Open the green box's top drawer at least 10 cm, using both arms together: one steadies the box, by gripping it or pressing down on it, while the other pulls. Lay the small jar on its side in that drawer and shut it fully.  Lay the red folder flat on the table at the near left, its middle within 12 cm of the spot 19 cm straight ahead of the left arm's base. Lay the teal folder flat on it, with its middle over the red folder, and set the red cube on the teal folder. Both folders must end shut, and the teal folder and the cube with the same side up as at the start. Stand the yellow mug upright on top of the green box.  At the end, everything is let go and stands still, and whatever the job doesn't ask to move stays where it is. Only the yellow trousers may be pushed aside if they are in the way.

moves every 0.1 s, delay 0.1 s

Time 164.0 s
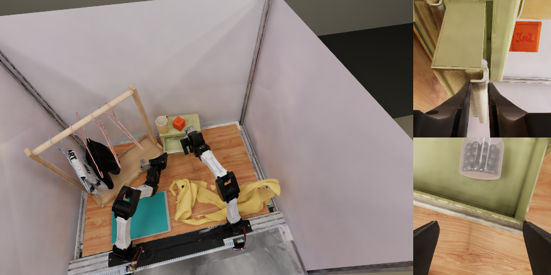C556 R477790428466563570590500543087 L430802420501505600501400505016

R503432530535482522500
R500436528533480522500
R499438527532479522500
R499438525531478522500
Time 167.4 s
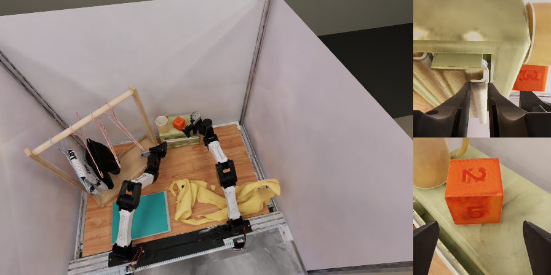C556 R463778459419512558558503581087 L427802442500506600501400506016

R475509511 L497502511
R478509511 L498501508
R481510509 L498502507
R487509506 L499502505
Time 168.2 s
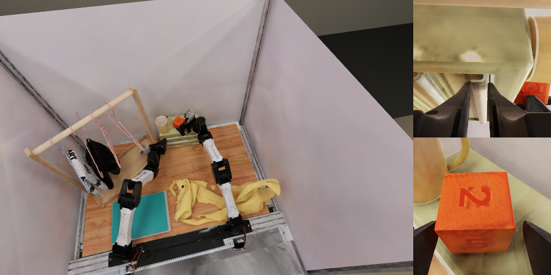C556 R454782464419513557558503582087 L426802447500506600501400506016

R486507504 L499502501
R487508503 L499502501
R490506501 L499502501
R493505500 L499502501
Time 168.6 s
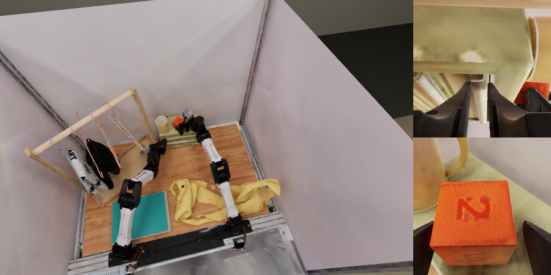C556 R452782466419513557557503582087 L426802447501506600501400506016

R494503499
R494501500
R494501500
R495501499
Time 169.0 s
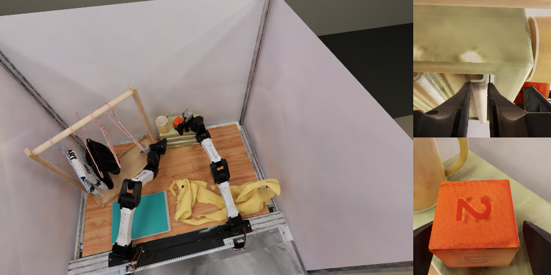C556 R451783466419514557558503582087 L426802447501505600501400505016

R496503499
R499503499
R501502501
hold
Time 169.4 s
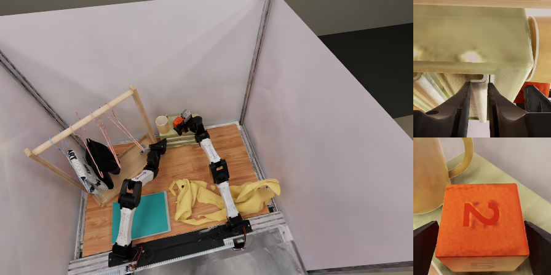C556 R450783465419515556557502582087 L426802447501505600501400505016

hold
hold
hold
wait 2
R501499500501500501460 L499501501500499499519
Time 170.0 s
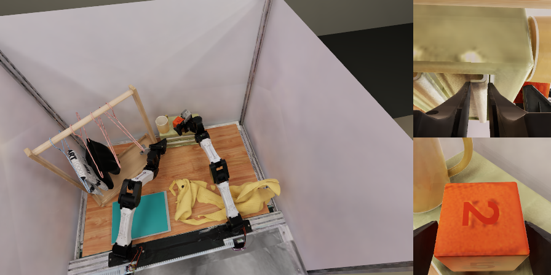C556 R450784465419515556557502582087 L426802447501505600501400505016

R501499500501500501460 L499501501500499499519
R501499500501500501460 L499501501500499499517
R501499500500500501460 L498507499
R501499500500500501460 L497509499497498500500
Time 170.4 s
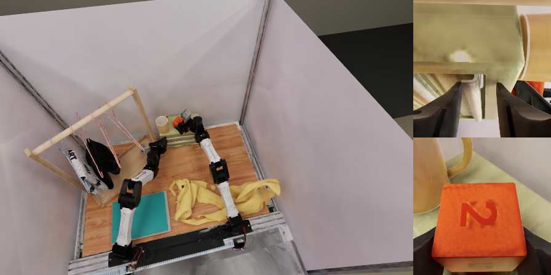C556 R450784466419515557557502582062 L427800447503503600500400503033

R501499500500499500460 L497509499497498500500
R500499499 L497509499498498500500
L498509496498498500507
L498510493498498500507
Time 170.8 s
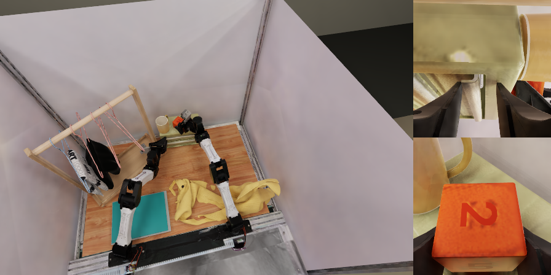C556 R449784466419514557557502582062 L427800447503503600500400503034

L499510490498498500513
L501509487497499501508
L504507474496500501513
L506501462496501501508
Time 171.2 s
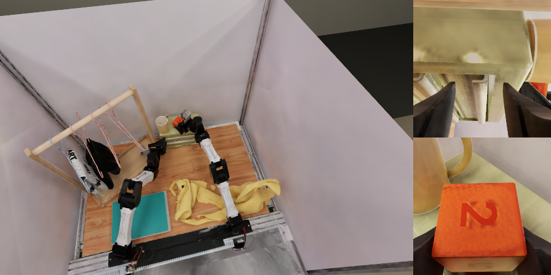C556 R449784466419514557557502582062 L425804446499504600499400504048

R502489497 L508491453497501500506
R505478496 L509475451501500500500
R516472488 L512468466504501499500
R526466481 L511473479504501499500
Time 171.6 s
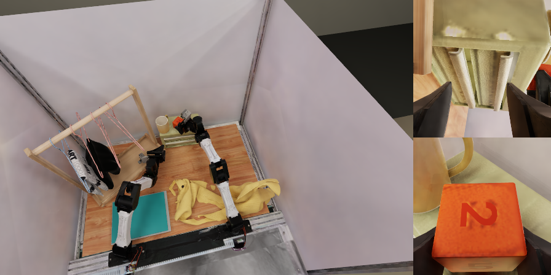C556 R450784465419516556557503582062 L424808433497511599500401511055

R527465481 L508482491
R531460478503501501490 L506493493
R531457476506502502490 L506495493
R524461476506501502490 L506495493
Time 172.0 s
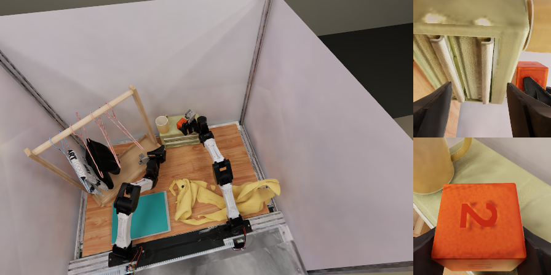C556 R458782460420521556558507581062 L425804431497508600499400508055

R522454471509501503490 L505494494
R519452472511502503490 L504493496
R519459469510502502490 L504495498
R516460474510503502490 L504502498
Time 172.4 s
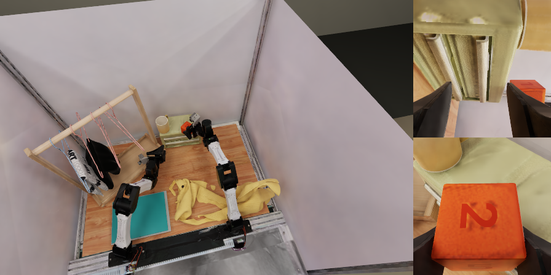C556 R465780451421523557560508580062 L425801430497507600499400507055

R514462480511503502490 L503507498497502501500
R512466484510504502490 L502509499497501501500
R511470488509504502490 L501506500
R510472491509504502490 L500503500
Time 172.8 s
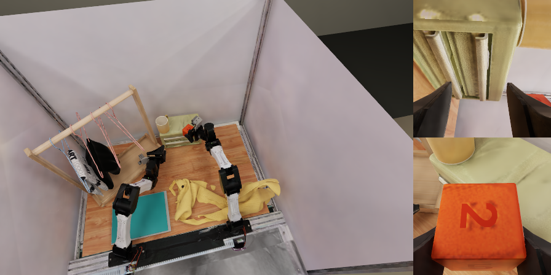C556 R468776443421522557560507580062 L426802430497508600499400508055

R509472492509504502490 L500502500
R509472492508504502490
R509472493508504502490
R509471493508504502490
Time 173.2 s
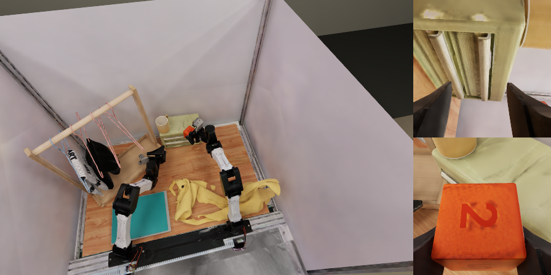C556 R470777440422522559561507579062 L426802430497509600499400509055

R508472495509504502490
R506473497508503502490
R505474499508503502490
R504474500508503502490
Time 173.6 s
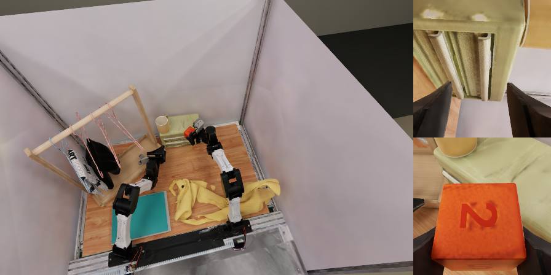C556 R471776439423522560562507578062 L426802430497509600499400509055

R504475500508503502490
R504475500508502502490
R503476500507502502490
R502481500505501501490
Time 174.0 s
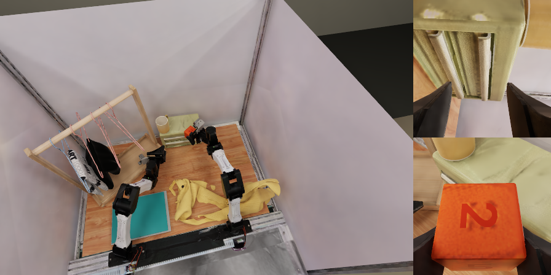C556 R471771439423518562563504577062 L426802430497509600499400509055

R501491501
R501501501
R500505502
R500505502
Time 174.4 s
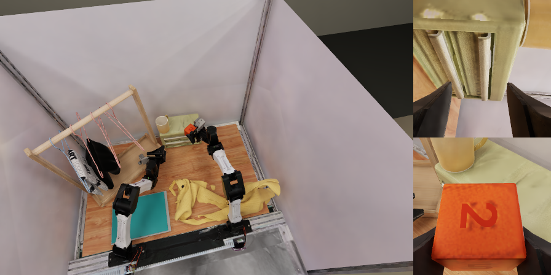C556 R472768439424516563564502577062 L426802430497509600499400509055

R500505501
R500504501
R500504501
R500504501
R500504501
R500504501
R500503501
R499503501
R499502501
R499502501
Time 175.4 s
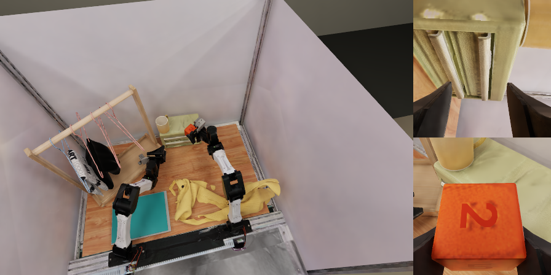C556 R472768439424516563564502577062 L426802430497509600500400509055

R499502501
R499503501
R499502501
R499501500
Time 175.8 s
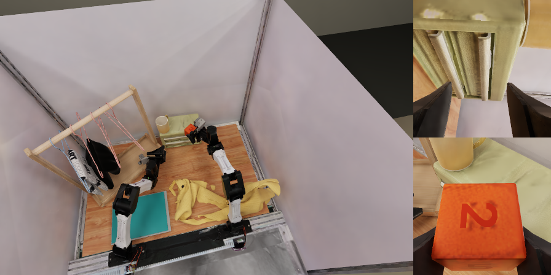C556 R472769439424517563564502577062 L426802430497509600500400509055

hold
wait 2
L500499485500503505500
L500499470499506510500
L501496459499508514500
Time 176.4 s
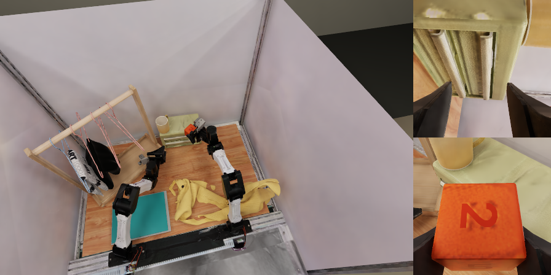C556 R472769439424517563564502577062 L426806426499512599503401512055

L502484457501510515500
L503476458504511515500
L502480458503511516500
L502486457502511517500
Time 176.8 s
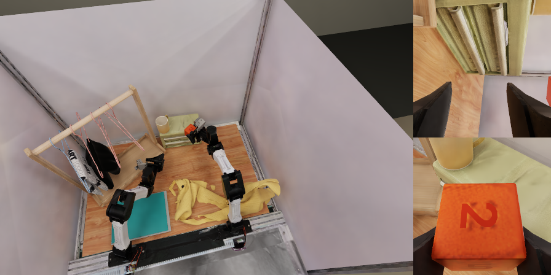C556 R472769439424517563564502577062 L426803412507515599519403513055

L501491456501510517500
L501493457500510517500
R493504487 L498494457499509517500
R486508475500499500490 L496495457497509518500
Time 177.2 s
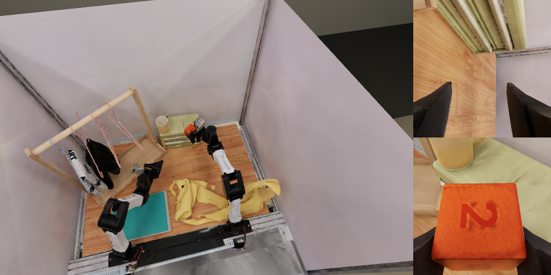C556 R472769439424517563564502577062 L426799400513515598533406510055

R481512464500498500490 L493498455496508519500
R475509455501497500490 L491500455495508520500
R474499454504497501490 L488502455494508520500
R476494456505498502490 L486505455493507521500
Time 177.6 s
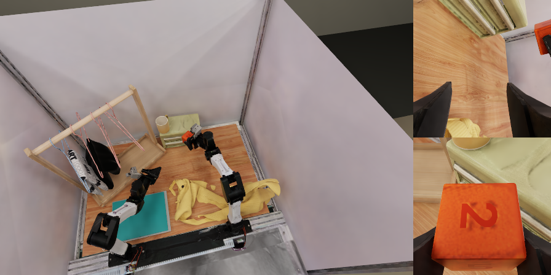C556 R466778428423522559562504579062 L424792385519516597550414505055

R485491471505500502490 L488511468493505516500
R486494472504500502490 L487513468492504516500
R485499470503500502490 L485515466491504517500
R482505462 L481514458490505519500
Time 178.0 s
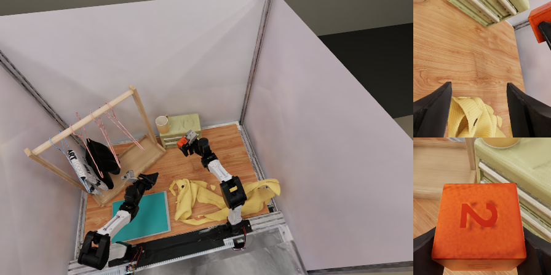C556 R461779419422521559561502580062 L421790375521520596562422503055

R484501468 L484510467492504515500
R483498469503499502490 L485511467492504515500
R484498470503500503490 L486518464489504517500
R482502464502499503490 L483517457488505519500
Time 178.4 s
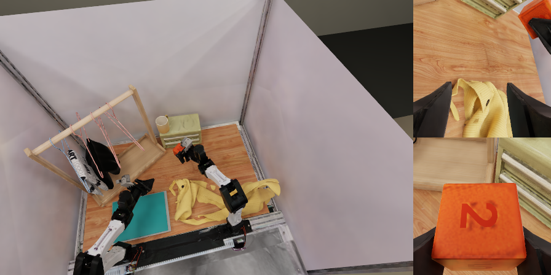C556 R455782410421522557559501581062 L418785366522522595571430500055

R484501469501499503490 L485514466490503515500
R483500470502498503490 L483514467489503516500
R483499471502499503490 L482515467487503517500
R479502464502498503490 L479508462487503518500
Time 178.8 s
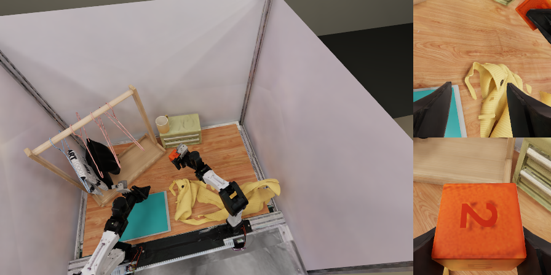C556 R449785401419523554556501583062 L413784355522528594580441499055

R475504459501497504490 L476494462489501518508
R475504459501497504490 L474490463489500518508
R476503462502497504490 L472495465486499518506
R477502463502498504490 L468499466483496518509
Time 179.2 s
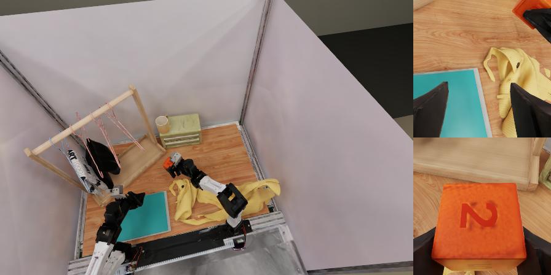C556 R441789389416524549551501586062 L407778344518534592589454500062

R476503463502498505490 L466500466481495518509
R476505463501498504490 L466497466481494517506
R476508463500497504490 L465495466482494517509
R476511464500498503490 L464496467481493517508
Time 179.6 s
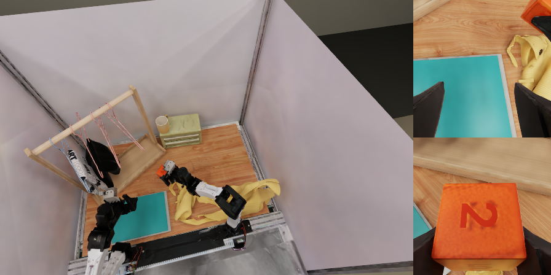C556 R432790377413522545546499589062 L399773336508544589595468507072

R476517464499498502490 L464496467481493517506
R476522464498498501490 L464496467481493517509
R476522464498498501490 L464495467481493517509
R477520465498498501490 L464493467481493517506
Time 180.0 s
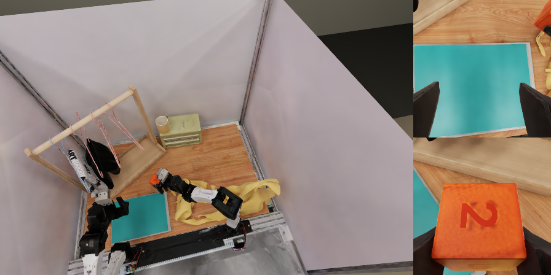C556 R422793364411521540540499591062 L387766326493555583597486518087

R476519465499498502490 L475498475484496512500
R475517465499497502490 L485505484487498507500
R474514465499497503490 L493510490490499503500
R473513466499497504490 L496509495492499501500
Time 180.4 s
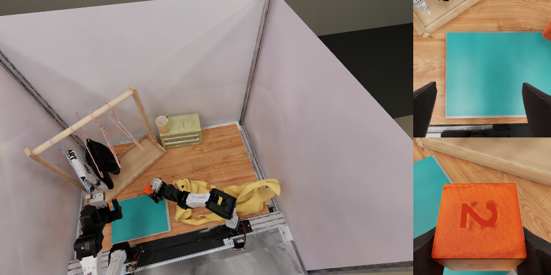C556 R416800354409523535536499593062 L382764321485560578598497521087

R471509468500497505490 L497506498494499500500
R471509469500497506490 L497505499495498500500
R471512470500496506490 L497503500497498500500
R472515470499496506490 L497500500
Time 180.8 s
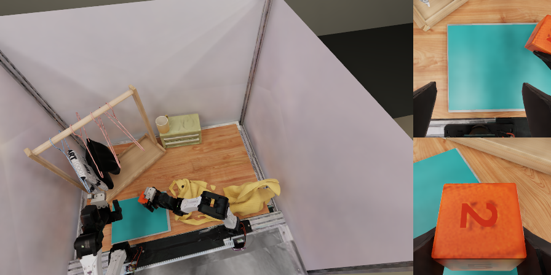C556 R408806343407524530530499595062 L382766320485564575598499521087

R472517471499495506490 L498498499
R473518471499495506490 L499498499
R475516473499495507490
R477512476499496507490
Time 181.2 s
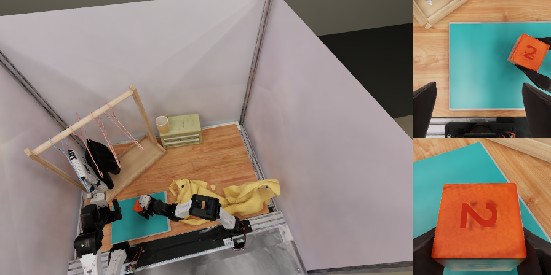C556 R400815335406523524524499597062 L381766320484565575598499522087

R482507481499497507490
R487505486499498506490
R491504490499499506490
R493505493499500505490
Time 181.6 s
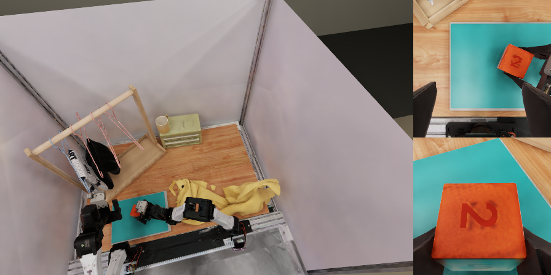C556 R395820330405522520520499598062 L381766320483564575597499522087

R495505493499500505490
R496504494499500504490
R497503495499500504490
R497503495499500504490
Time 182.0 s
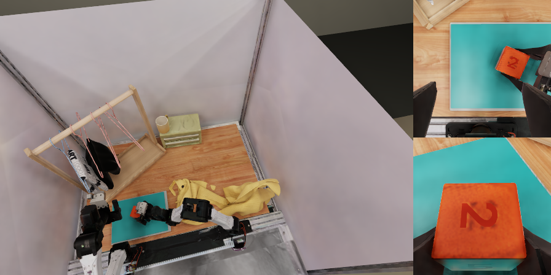C556 R395823329404521520520499598062 L381766320483564575597499522087

R498504495499500504490
R498507495499500503490
R499507495
R500507495
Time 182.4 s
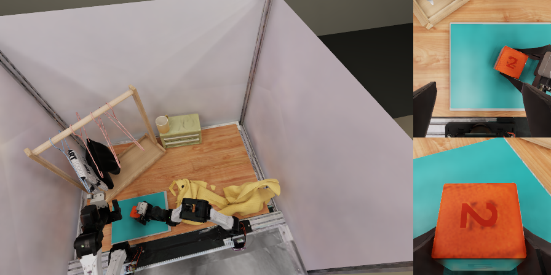C556 R394824329404518520520499598062 L381766320483564575597499522087

R501507495
R501507495
R501507495
R501507495
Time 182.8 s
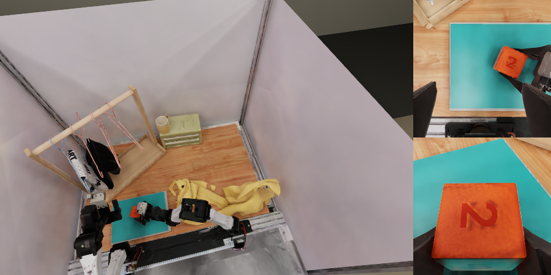C556 R394823329404517520520499598062 L381766320483564575597499523087

R502507495
R502507496
R502507497
R503507498
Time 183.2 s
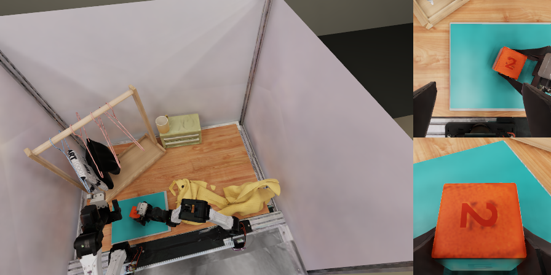C556 R393823329403516520520500598062 L381766320483564575597499523087

R503507498
R503507499
R503507498
R503507499
R503507499
R503507499
R503507499
R503506499
